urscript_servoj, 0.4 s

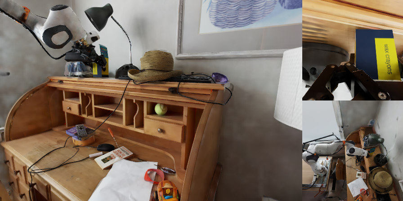R joints 35 6 -27 -107 28 156 -33, 738 135 472, 67 27 -69, -37 93 1, 61. Camera 228 -654 460, 77 61 -19, 62 -78 1
servoj([0.6184, 0.1007, -0.4644, -1.8653, 0.4897, 2.7232, -0.5821])
rq_move(71)

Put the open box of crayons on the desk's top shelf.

servoj([0.6071, 0.1750, -0.4531, -1.7799, 0.5453, 2.7271, -0.5997])
rq_move(189)
